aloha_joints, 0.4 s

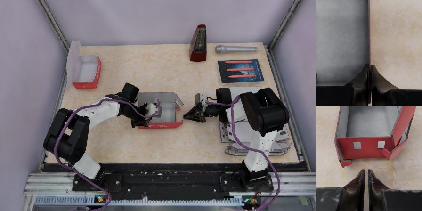R joints 14 111 36 38 -71 -37, 294 -76 37, 3 98 -19, 100 -3 0, 4. L joints -26 91 50 -29 35 57, 249 104 51, -2 -64 -77, -100 0 2, 2. Camera -165 19 969, 49 3 -87, 0 -100 -4
[-0.449, 1.596, 0.880, -0.507, 0.616, 1.002, 0.02, 0.238, 1.943, 0.635, 0.660, -1.234, -0.645, 0.05]

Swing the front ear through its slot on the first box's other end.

[-0.451, 1.600, 0.885, -0.503, 0.618, 1.008, 0.00, 0.235, 1.950, 0.614, 0.714, -1.222, -0.617, 0.93]
